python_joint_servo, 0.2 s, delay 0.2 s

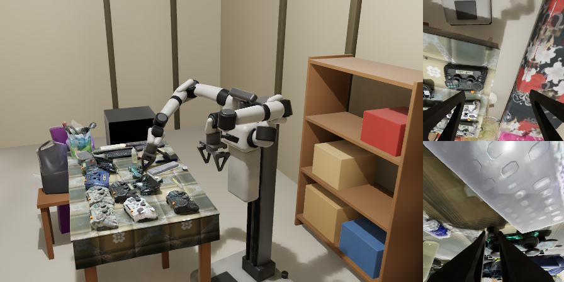R joints -94 68 -95 -109 -34 -18 -53, 456 -254 19, 34 -16 -93, 44 90 1, 18. L joints -112 58 -93 -69 31 -89 -100, 390 271 211, 0 0 -100, -1 100 0, 89. Torso joints 519. Base. Camera 1159 1435 816, -51 -79 -34, -84 55 0
right.servo_j([-1.645, 1.192, -1.655, -1.907, -0.589, -0.320, -0.931])
right.gripper.move(0.018)
left.servo_j([-1.950, 1.011, -1.620, -1.206, 0.544, -1.561, -1.737])
left.gripper.move(0.089)
torso.move(0.519)
base.move(0.000, 0.000, 0.000)

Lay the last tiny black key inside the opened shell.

right.servo_j([-1.643, 1.189, -1.658, -1.906, -0.591, -0.315, -0.930])
right.gripper.move(0.019)
